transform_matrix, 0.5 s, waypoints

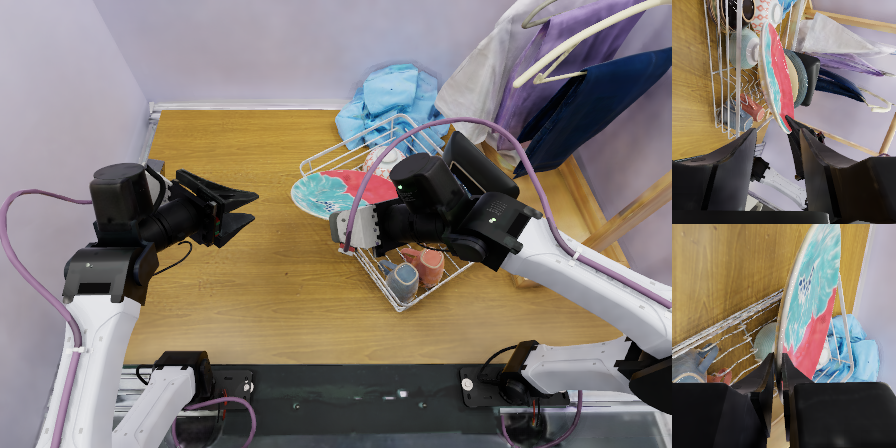R 245 -22 240, 38 64 -67, 79 15 59, 6. L 245 186 291, 71 -54 -45, 36 -26 89, 41. Camera -111 42 853, 49 -1 -87, -1 -100 0
right matrix: -0.480 0.790 0.380 0.245 0.752 0.148 0.642 -0.022 0.452 0.595 -0.665 0.240; gripper: 0.006
left matrix: 0.600 0.363 0.713 0.245 0.800 -0.264 -0.539 0.186 -0.007 0.893 -0.449 0.291; gripper: 0.041

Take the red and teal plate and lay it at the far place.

right matrix: -0.761 0.519 0.390 0.294 0.599 0.328 0.731 0.007 0.251 0.789 -0.560 0.249; gripper: 0.000
left matrix: 0.599 0.366 0.712 0.244 0.801 -0.267 -0.536 0.186 -0.006 0.892 -0.453 0.291; gripper: 0.040
